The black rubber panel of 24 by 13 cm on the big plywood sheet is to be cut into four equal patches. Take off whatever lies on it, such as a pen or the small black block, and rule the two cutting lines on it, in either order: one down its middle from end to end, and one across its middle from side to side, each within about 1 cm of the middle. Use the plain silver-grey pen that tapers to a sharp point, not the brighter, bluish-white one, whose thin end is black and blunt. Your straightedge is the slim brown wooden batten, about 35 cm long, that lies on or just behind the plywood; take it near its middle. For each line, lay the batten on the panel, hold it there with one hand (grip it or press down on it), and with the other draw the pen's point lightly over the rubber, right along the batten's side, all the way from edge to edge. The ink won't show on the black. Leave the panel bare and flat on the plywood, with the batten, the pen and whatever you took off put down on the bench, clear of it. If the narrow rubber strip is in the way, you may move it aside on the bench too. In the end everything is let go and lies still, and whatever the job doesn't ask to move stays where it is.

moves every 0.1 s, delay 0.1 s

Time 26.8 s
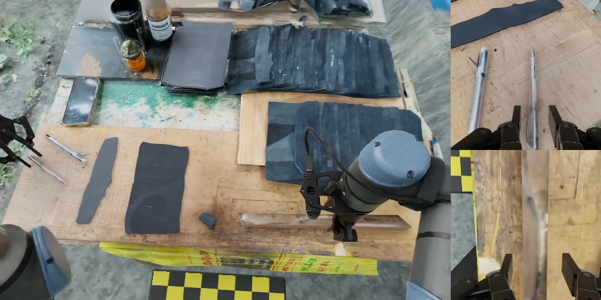C563 R555677295499600500502500600051 L378680333554577465445499416030

R501504500 L501503499
R501504500 L501503499
R501504500 L501503500
R500504500 L501503500
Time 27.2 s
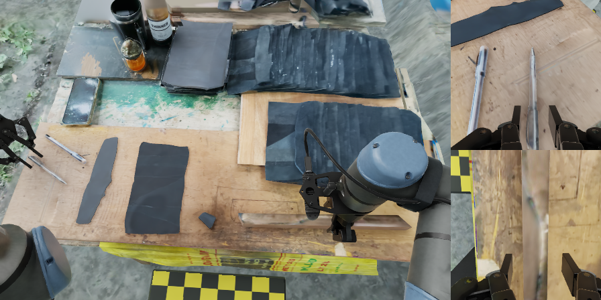C563 R555678295499600500502500600051 L378681332554577465445499416030

R500504500 L501503500
R501504499 L501503500
R501503499 L501503500
R501504500 L501503500
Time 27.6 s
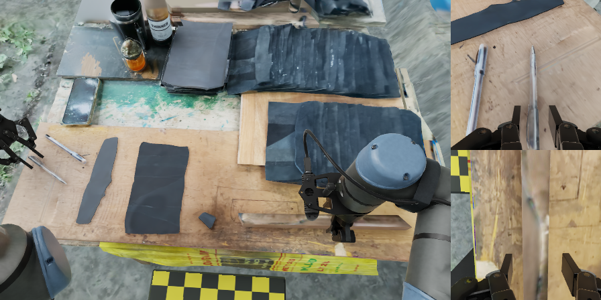C563 R555679295499600500502500600051 L378682333553577465445499416030

R500504500 L501503500
R500504500 L501504500
R501502500 L501503499
hold
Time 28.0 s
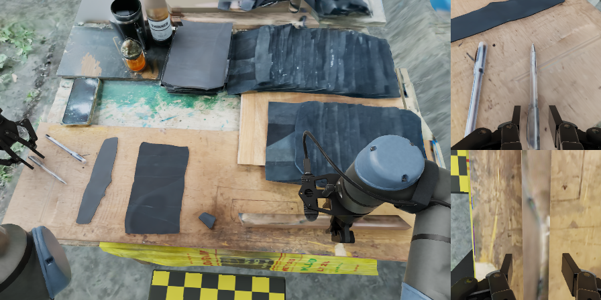C563 R555680295499600500502500600051 L378683333553577465445499416030

hold
hold
hold
R500501500500500499460 L500499500500501500470
R500501500500499500460 L500499500500500500470
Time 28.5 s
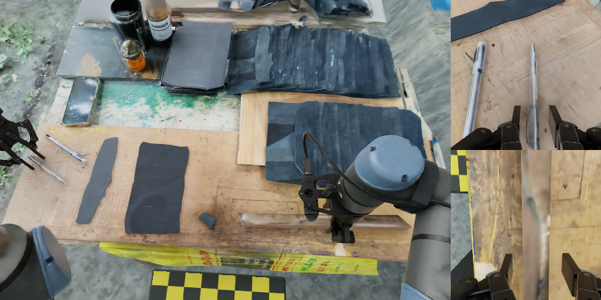C563 R555681295499600500502500600051 L378684332554577464445499416030

R500500500500499500460 L500499500500500500470
R500499501500500500466 L500500500500500500486
R500500500500500500476 L500500500500500500489
R499500500500500500475 L500500500500500500489
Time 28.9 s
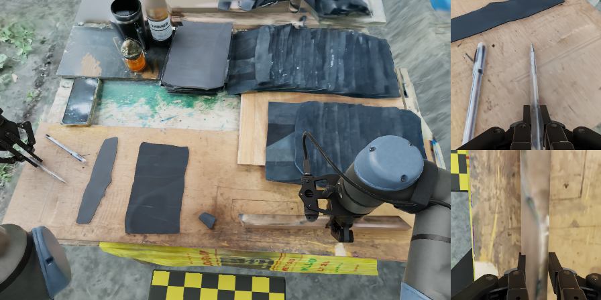C563 R556681295500600500502500600024 L378683332554577464445499416011

R499500500500500500475 L500500500500500500489
hold
hold
hold
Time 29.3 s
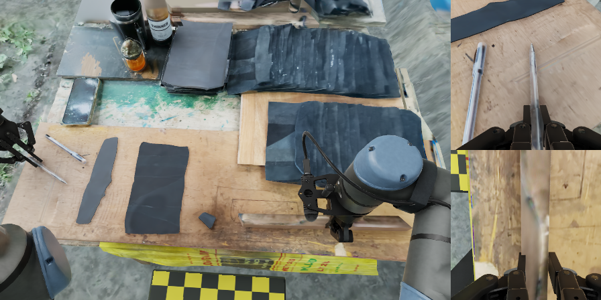C563 R555681295500600500502500600024 L378683332554577464445499416011

hold
R500494500 L500494500
R500488500 L500488500
R500483500 L500483501
R500483500 L500483501
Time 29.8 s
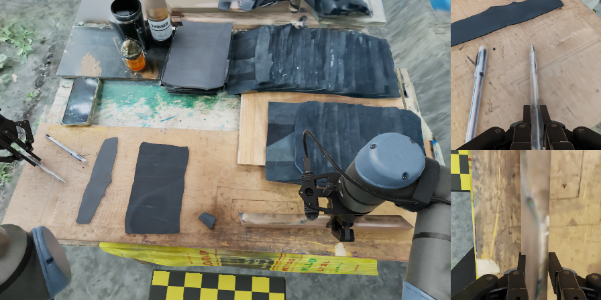C563 R555678294500600500502500600024 L378681332554577464445499416011

R500483500 L500483500
R500484500 L500484500
R499490501 L500490500
R500496500 L500496500
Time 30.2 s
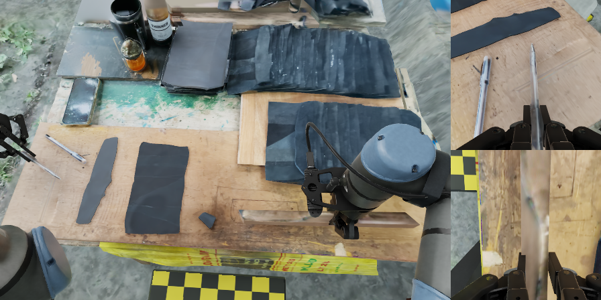C563 R555673295500600500502500600024 L378675332553577464445499416011

R500499500 L500500500
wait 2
R496499501
R486496505
R469492510
R453488515
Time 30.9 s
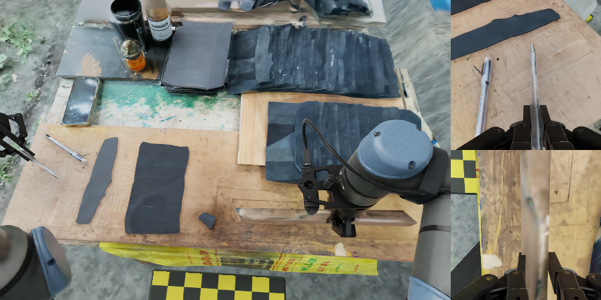C563 R552671296500600500502500600024 L378675332553577464445499416011

R439487519
R428488522
R419490523
R413493522
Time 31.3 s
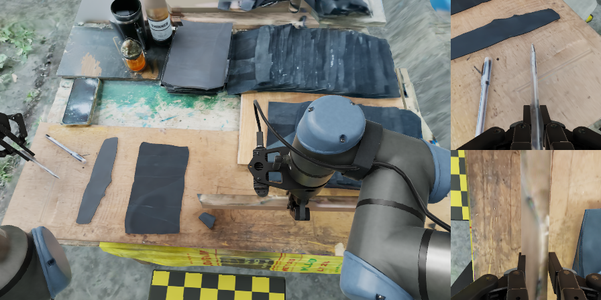C563 R529666303500600500502500600024 L378675332553577464445499416011

R409496520
R408501518500501500490
R410506516
R415510513
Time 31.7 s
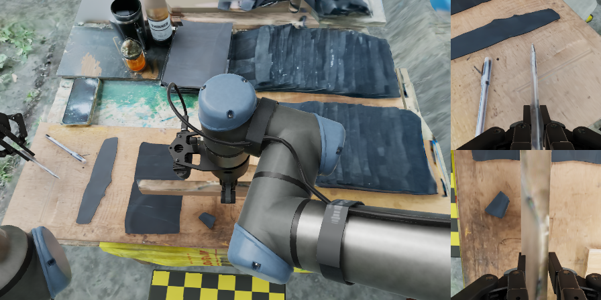C563 R495665310500600500502500600024 L378675332553577464445499416011

R422513510
R430515507
R440516505500501500490
R452515503
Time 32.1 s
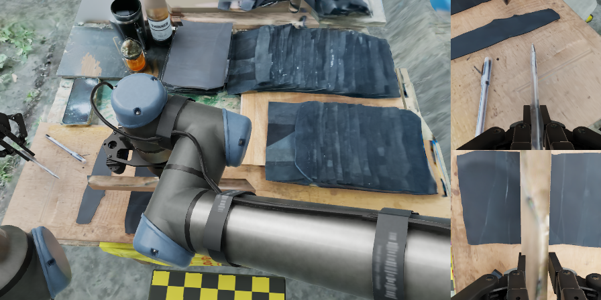C563 R467669313499600500503500600024 L378675332553577464445499416011

R465513502
R480509501
R492505500
R498502499
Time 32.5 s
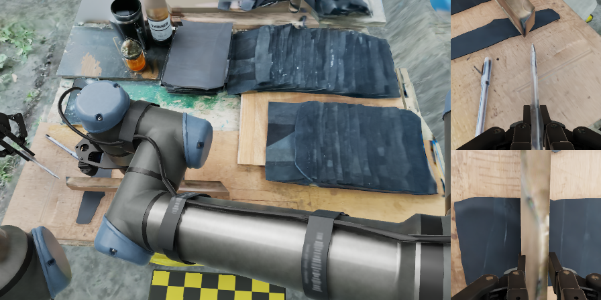C563 R455673314499600500503500600024 L378675332553577464445499416011

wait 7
L502500501
L507499505498501502490
L516497512495501504490
L526496518492502507490
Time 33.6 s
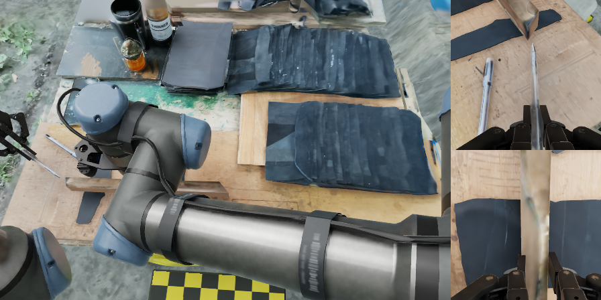C563 R454673314499600500504500600024 L380674334552577463445497417011

L536495521491502509490
L546494523490503512490
L556493524489503514490
L565493523489503516490
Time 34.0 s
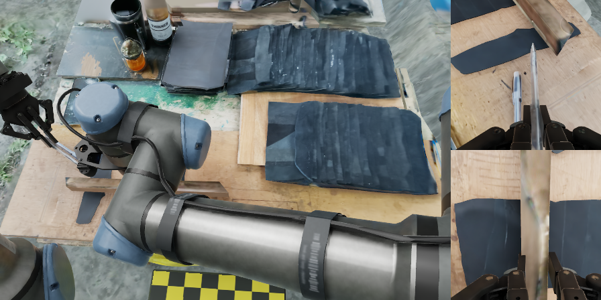C563 R454673314499600500504500600024 L394672342542577452444481420011

L573493519491502518490
L580493514493503519490
L586494508494503520490
L588494501495503520490
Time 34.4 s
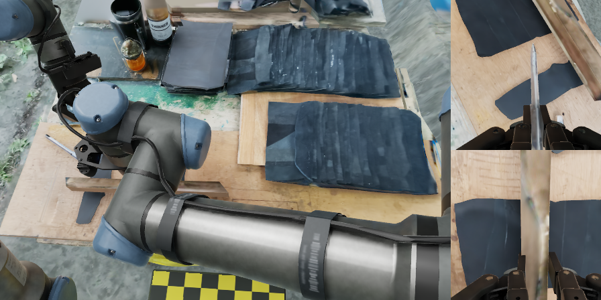C563 R454673314499600500504500600024 L421670349522579442448459425011

L587495493498502520490
L583495487500502518490
L577496483501502517490
L568496481501502514490
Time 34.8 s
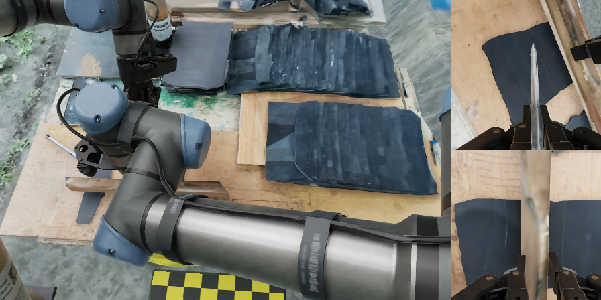C563 R454673314499600500504500600024 L453668346501580439458445428011

L556497480502502512490
L542498483502501508490
L525499489502500505490
L510499496
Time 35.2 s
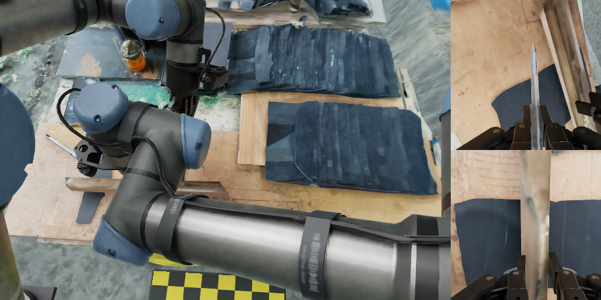C563 R454673314499600500504500600024 L472667340488580441465441427011

L502500499
hold
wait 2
R500502500 L498499498499501509490
R500504500500501500490 L496498496498502517490
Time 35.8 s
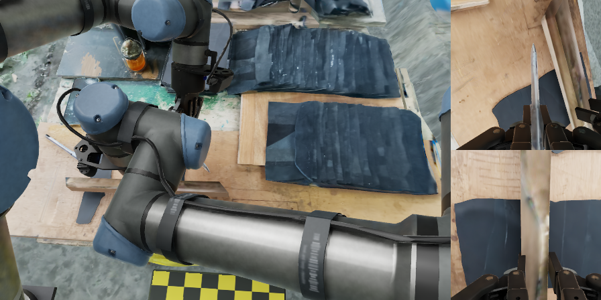C563 R454673314500600500504500600024 L473667339487580441466441427011

R500506500 L495497494497503522490
R501507500 L495497494498503522490
R501508500 L495498494499503522490
R501508500 L495498494500503522490
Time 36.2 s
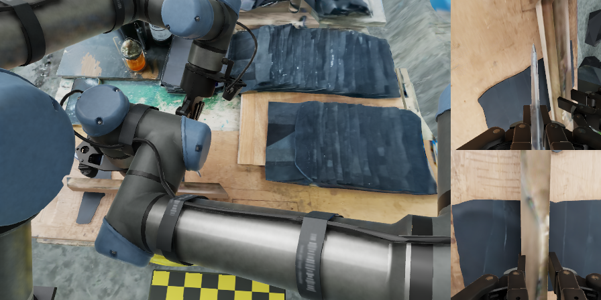C563 R454675314499600500504500600024 L472666337465572440481432430011

R500507500 L495501495500503519490
R500507500 L497503496500502515490
R500506500 L498504497500502510490
R501504500 L499502498501501506490
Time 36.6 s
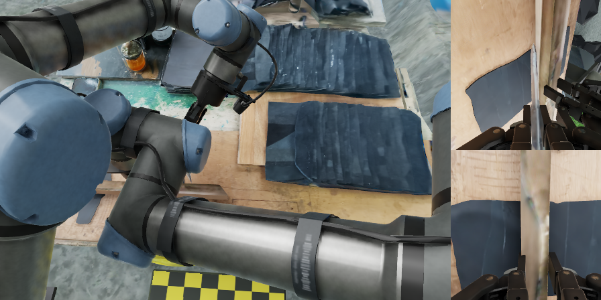C563 R454678314499600500504500600024 L470666336447562441494429430011

R501503500 L499502499501501503490
R501502500 L498502499
L497503499
R500502500 L496502499
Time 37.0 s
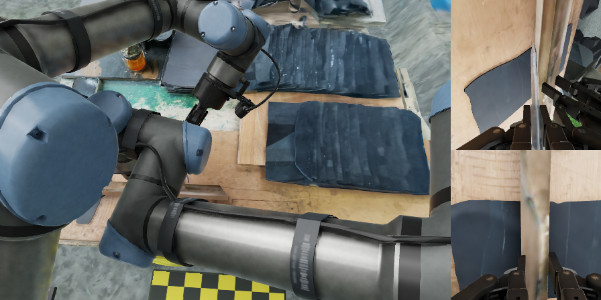C563 R454678314499600500504500600024 L469667335444560442497429430011

L497501500
L497500500
R501501500 L497500500
L497500500
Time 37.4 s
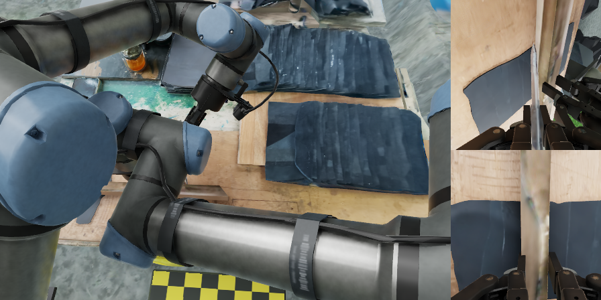C563 R454679314499600500504500600024 L468668335444560442497429430011

R500501500 L497500499
L497500499
L497500500
R500501501 L498500500
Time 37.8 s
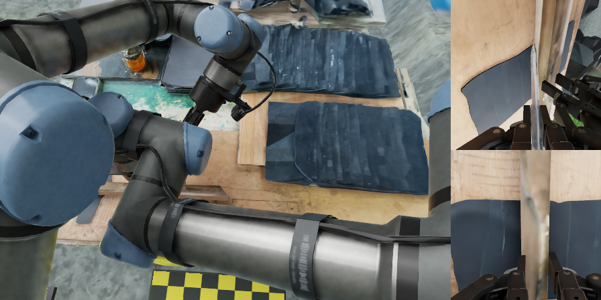C563 R455679314500600500504500600024 L467668334444560442497429430011

L498500500
R500501500 L497500500
L497500500
R500501500 L497500500
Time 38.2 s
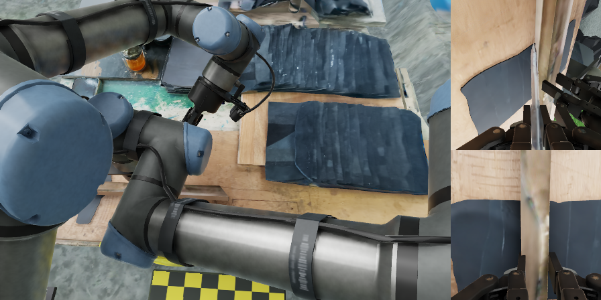C563 R454679314499600500504500600024 L467668334444560442497429430011

hold
hold
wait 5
R500501500500501501490 L499500500
R500501500500501502490 L498501500
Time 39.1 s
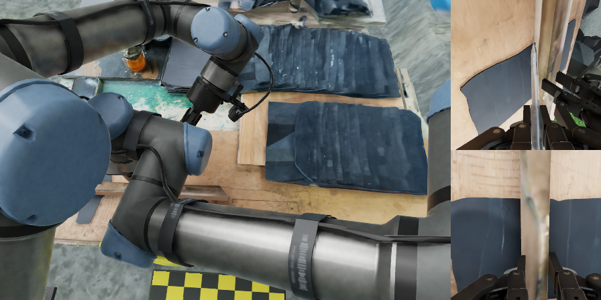C563 R454680314499600500504500600024 L466668334444560442497429430011

R500501500500501503490 L498502500
R500499500500500504490 L498502499
hold
hold
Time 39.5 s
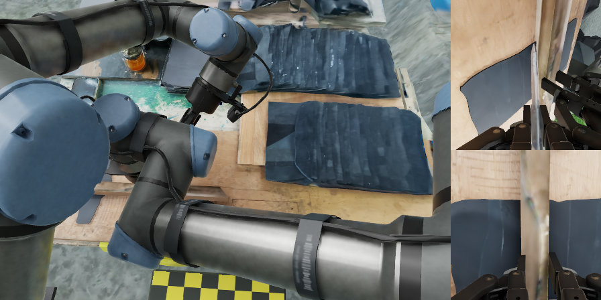C563 R454680314496600500505500600024 L465669334444560442497429430011

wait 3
L499500501
L498500501
L497500501
L497499500
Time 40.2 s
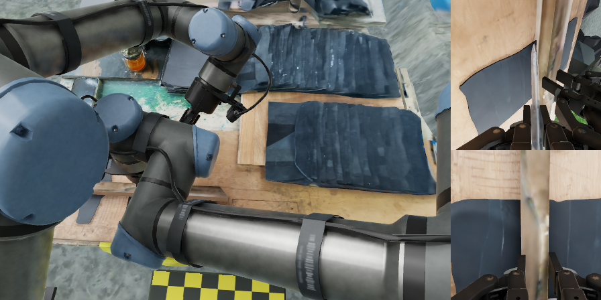C563 R454680314495600500505500600024 L465669334444560442497429430011

hold
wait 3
L498501500
L495501500
L490501500
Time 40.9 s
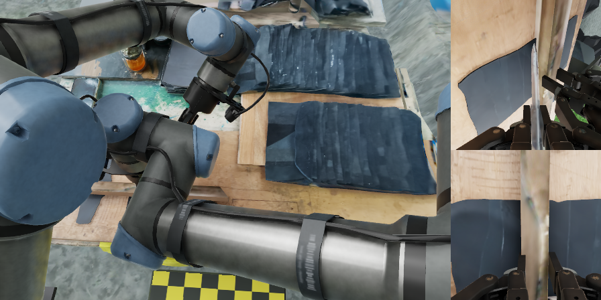C563 R454680314495600500505500600024 L464669334444560442497429430011

L486500501
L484500501
L483500502
L484500501
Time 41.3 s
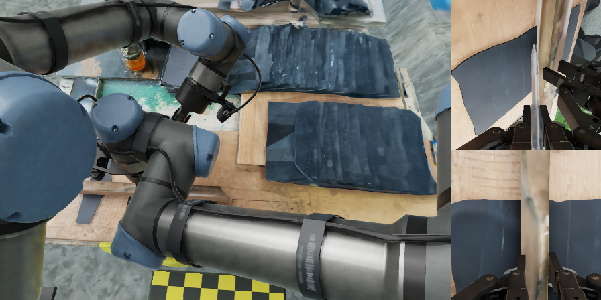C563 R454680314495600500505500600024 L459669334444560442497429430011

L488500501
L488500501
L486501501
L484500502
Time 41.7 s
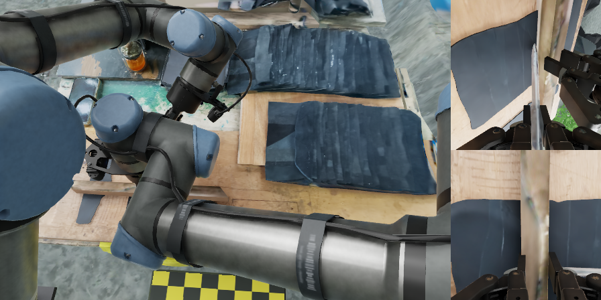C563 R454680314495600500505500600024 L454669335444560442497429430011

L484500501
L484500501
L488500501
L488500501
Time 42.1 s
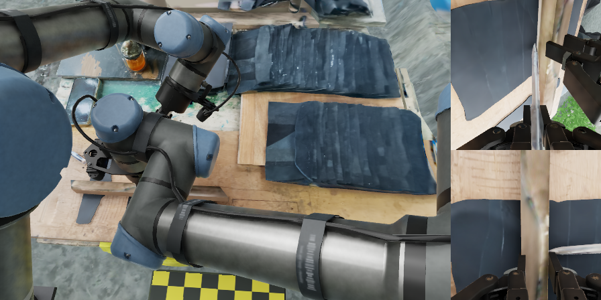C563 R454680314495600500505500600024 L448669335444560442497429430011

L487500501
L483500501
L484500502
L484500502
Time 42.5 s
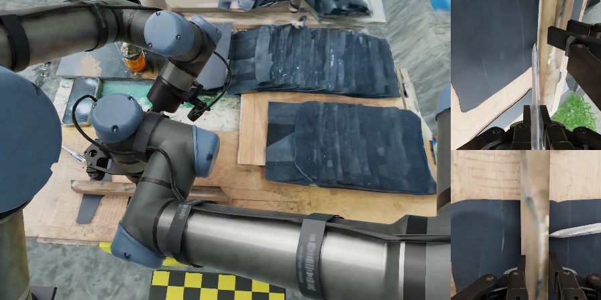C563 R454680314495600500505500600024 L443669335444560442497429430011

L488500501
L489500501
L489500501
L488501501
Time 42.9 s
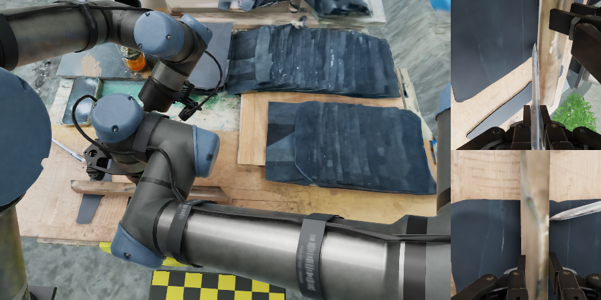C563 R454680314495600500505500600024 L438669336444560442497429430011

L489501501
L490500501
L491500501
L492500500
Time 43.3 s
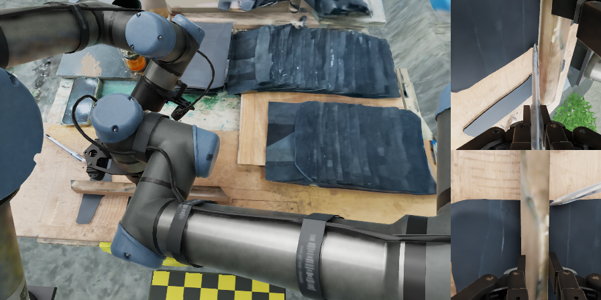C563 R454680314495600500505500600024 L434669336444560442497429430011

L493500500
L493500500
L495500501
L494496503
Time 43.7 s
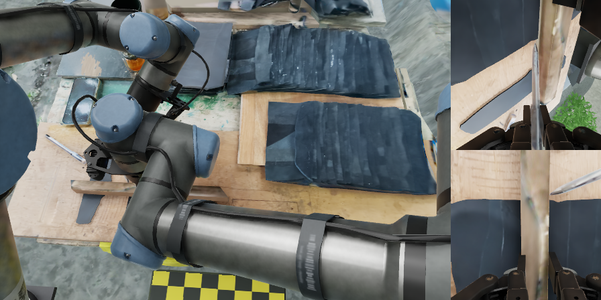C563 R454680314495600500505500600024 L431669336444560442497429430011

L492491505
L490487506
L494491504
L498496502
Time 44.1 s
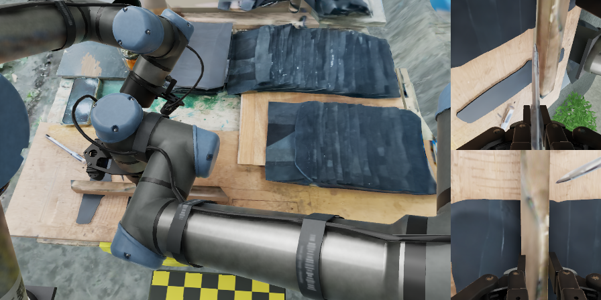C563 R454680314495600500505500600024 L429666337444560442497429430011

hold
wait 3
R500494500500498500490 L502499501502492499490
R500488500500495500490 L503497502505485498490
R500489500500496500490 L503497502505487498490
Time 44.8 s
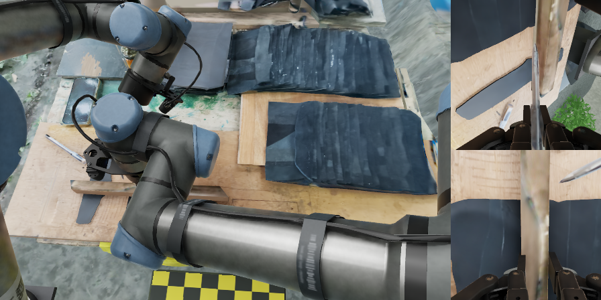C563 R454679314495600500504500600024 L429666338448561440500430429011

R500493501500492500490 L503498502505487498490
R501496501500487499490 L503500502505484498490
R501496501500480499490 L504500503506479498490
R501498501501479499490 L505500502505479498490
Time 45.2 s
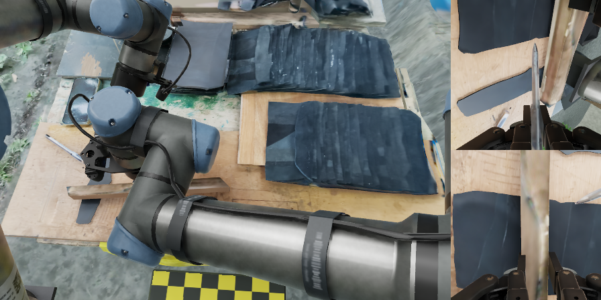C563 R455676314496600500491500600024 L430665339462566436513435425011

R502499502501478500490 L505501502504479498490
R502500502500478500490 L504501502504479498490
R502500501500478500490 L504500503504480498490
R502501501500478499490 L504500503503480498490
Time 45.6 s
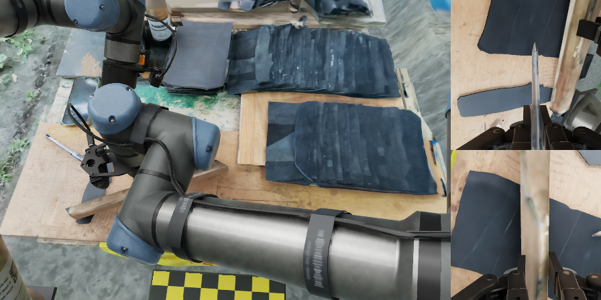C563 R455676315496600499464499593024 L432665340481571432531438428011

R502501501500478499490 L504500503502479498490
R502501502500478499490 L504500503501479498490
R502502502500478500490 L504500503500479498490
R502503502500478500490 L504500503500480498490
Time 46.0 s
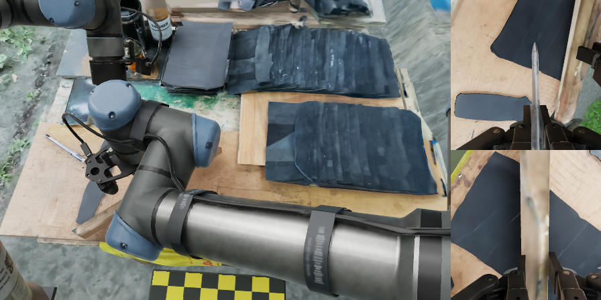C563 R456675315497600498439500579024 L433665341502573431548439437011

R503502501500477499490 L504500503499479498490
R503502501500477499490 L504499503498479498490
R502502501500478499490 L504500503497479498490
R502502502500478500490 L504500503497480498490
